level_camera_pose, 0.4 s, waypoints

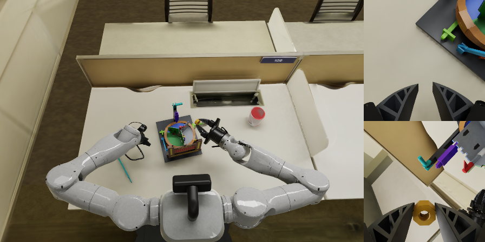R 97 1007 549, -72 15 68, -42 69 -60, 29. L -210 1173 534, 12 91 39, 85 11 -51, 30. Camera 1272, 1 87 48, 100 -1 0
R524752387428515568458569440029 L448793383512591539585511449030

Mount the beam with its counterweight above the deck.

R510742378412517544492586450000 L426802373490589544599506510032
